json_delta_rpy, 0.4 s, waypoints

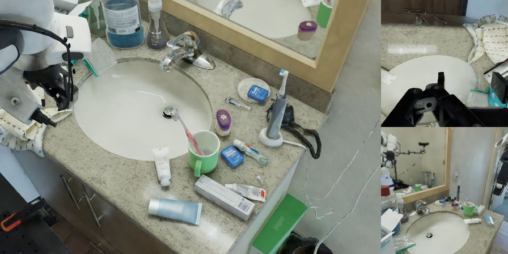R 331 76 291, 8 30 -95, -17 94 29, 64. Camera 132 -474 874, 44 41 -80, 68 -74 0

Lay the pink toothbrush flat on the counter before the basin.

{"arm": {"position": {"x": 66.4, "y": -56.0, "z": -20.8}, "rotation": {"roll": -1.1, "pitch": 13.3, "yaw": -26.5}, "grip": 0.40}}
